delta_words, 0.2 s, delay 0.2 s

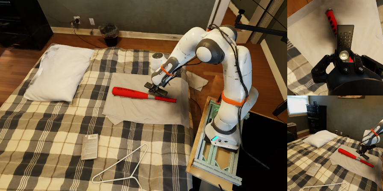R 96 1077 827, 3 100 -3, -56 0 -83, 49. Camera 1187, 0 81 58, 100 0 0

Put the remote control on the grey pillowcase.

R left 34 up 8 near 42 tipaway 1 ccw 15 tipleft 2 close 40
